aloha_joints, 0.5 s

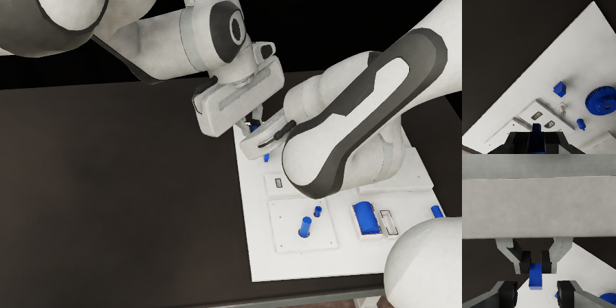R joints -50 27 50 -156 -22 203 20, 470 -132 132, 47 42 -78, 65 -76 -2, 32. L joints -13 33 -20 -107 -17 129 -13, 493 -109 119, -32 -28 -90, 64 -77 0, 11. Camera -98 27 708, 66 -11 -74, -14 -99 2
[-0.225, 0.585, -0.341, -1.867, -0.297, 2.250, -0.229, 0.15, -0.867, 0.469, 0.880, -2.724, -0.379, 3.535, 0.340, 0.42]

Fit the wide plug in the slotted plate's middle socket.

[-0.233, 0.596, -0.341, -1.852, -0.283, 2.237, -0.214, 0.00, -1.438, 0.333, 1.224, -2.829, -0.583, 3.316, 0.550, 0.42]
